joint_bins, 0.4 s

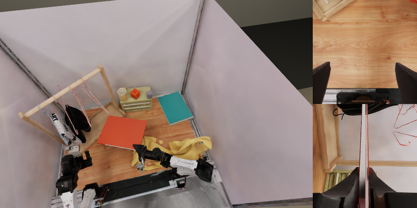R joints 56 51 20 28 -10 -89, 199 -28 235, 41 91 -6, 5 4 100, 10. L joints 0 42 71 -70 0 0, 173 303 282, 76 0 -65, 1 -100 0, 87. Camera -198 -96 1334, 54 -12 -83, -22 -98 0

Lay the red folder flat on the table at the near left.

149 158 123 156 129 127 0 128 128 128 128 128 128 254
